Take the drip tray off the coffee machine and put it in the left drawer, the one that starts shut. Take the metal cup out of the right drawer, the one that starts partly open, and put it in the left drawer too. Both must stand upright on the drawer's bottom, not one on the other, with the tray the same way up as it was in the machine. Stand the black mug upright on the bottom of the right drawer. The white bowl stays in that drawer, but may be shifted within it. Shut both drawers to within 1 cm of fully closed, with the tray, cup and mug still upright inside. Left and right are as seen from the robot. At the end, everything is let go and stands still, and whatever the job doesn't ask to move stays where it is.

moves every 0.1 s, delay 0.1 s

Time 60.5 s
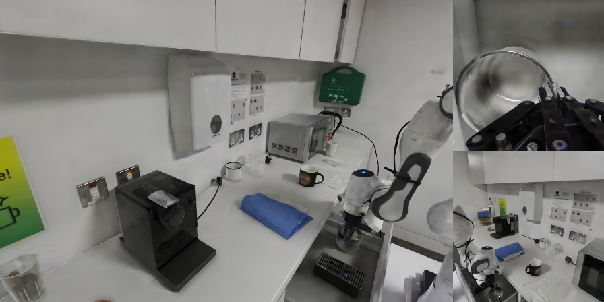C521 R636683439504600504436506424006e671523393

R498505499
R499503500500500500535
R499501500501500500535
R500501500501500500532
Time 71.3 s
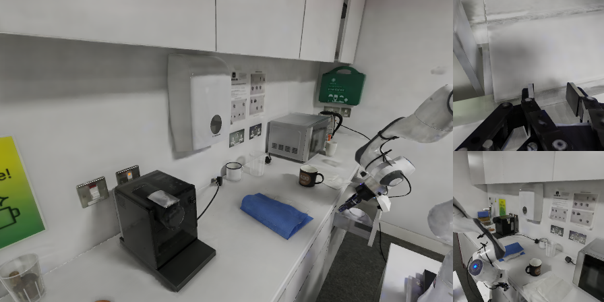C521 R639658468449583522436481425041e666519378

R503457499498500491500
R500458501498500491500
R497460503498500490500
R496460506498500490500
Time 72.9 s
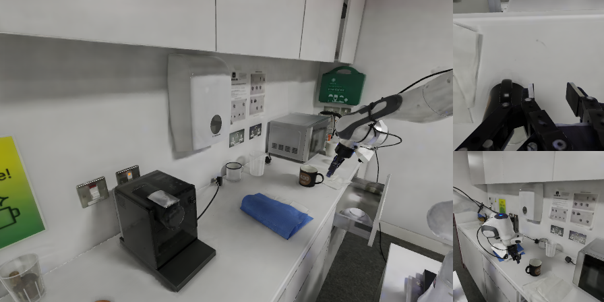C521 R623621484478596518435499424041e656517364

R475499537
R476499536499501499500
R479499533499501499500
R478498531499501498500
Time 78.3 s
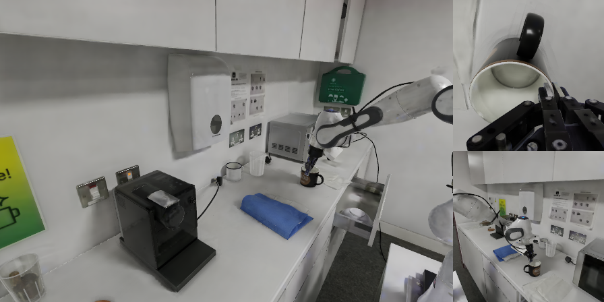C521 R607631504487598516435504424005e666525396

R497503502500500501495
R497503502
R498503501
R498503501
R498503500
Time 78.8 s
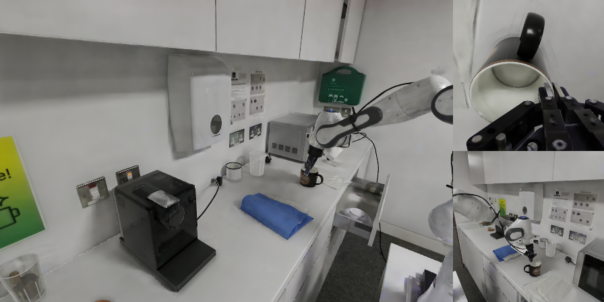C521 R607631505487598516435504424005e666525397

R499494500
R500485499
R500476499
R501466498
R501468497
R502472494
R503478492
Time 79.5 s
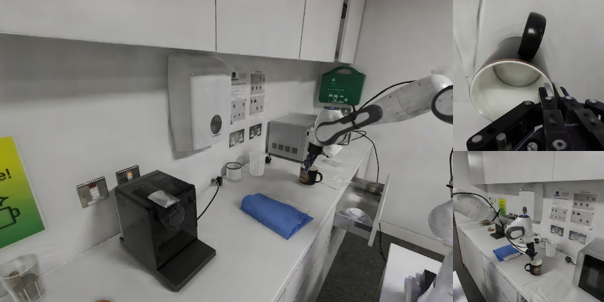C521 R606627507486598517434504425005e666525396

R503482492
R504483492
R504484492
R504485493
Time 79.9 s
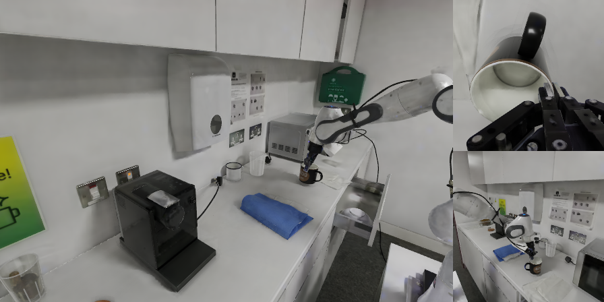C521 R606625505486598516435503424005e666524395

R503489495
R502494497
hold
R501503500
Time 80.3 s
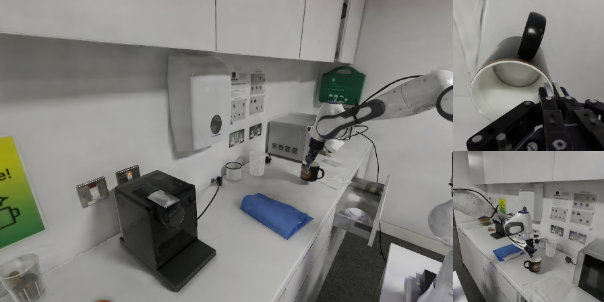C521 R607622504487598516435504424005e666523393

R500504500
R500504500
R499503501
R499502501
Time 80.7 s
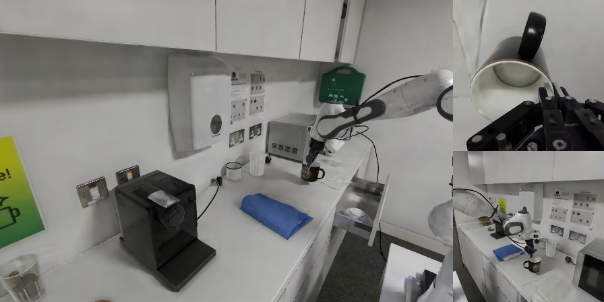C521 R607622504487598515435503424005e666523392

R499502502
R499501502
R499501502
R499501502
R499500502
R499500502
R499500502
R499499502
R499500502
hold
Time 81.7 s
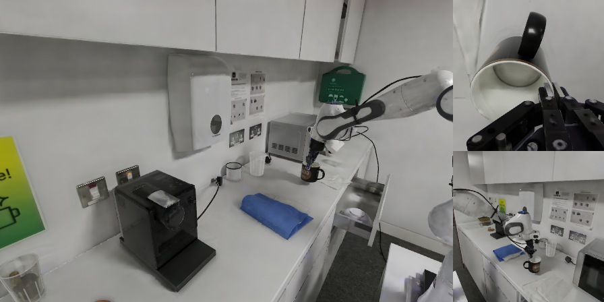C521 R607623504487598515435503424005e666523393

hold
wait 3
R511498503
R523496506
R536494509
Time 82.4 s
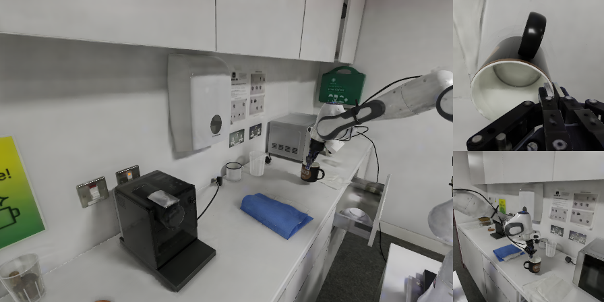C521 R609623505486598516435503424005e666523393

R544493510
R547492509
R548491508
R547491506
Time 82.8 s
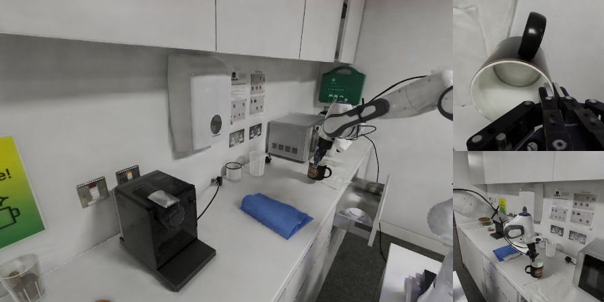C521 R622622510485598516435503424005e669523393

R547491504
R547492503
R547492502
R546493502
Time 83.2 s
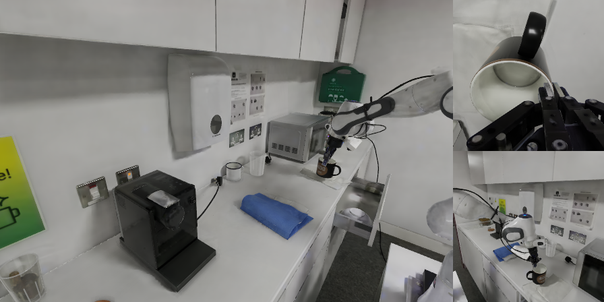C521 R636621514485597518435504424005e672523392

R546494503
R545495503
R545496504
R544497505
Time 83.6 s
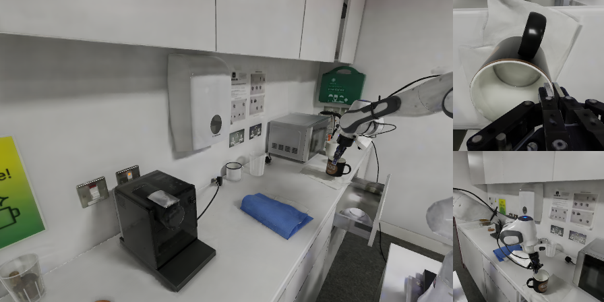C521 R650621516487597518435505424005e675523392

R543499506497499501495
R543500508497499501495
R542501509497499501495
R542501509497499501495
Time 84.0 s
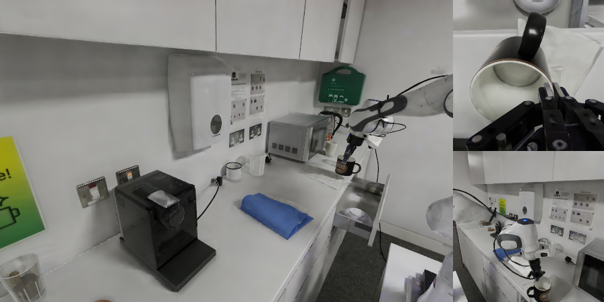C521 R665621519487597518435506424005e678524393

R542502510497499501495
R543502510497499501495
R543502510497499501495
R544502510497499501495
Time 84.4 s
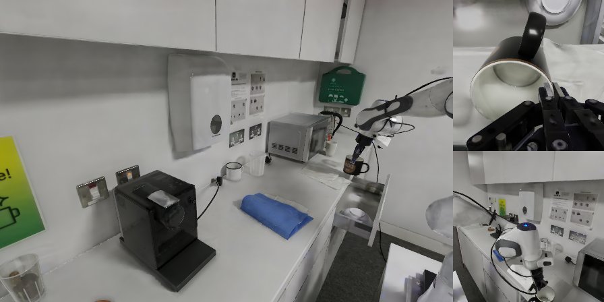C521 R678622522486597518434505425005e683526396

R544502510497499500495e513511515
R543503510497499500495e512512516
R541505511497498500495
R533510510497498500495
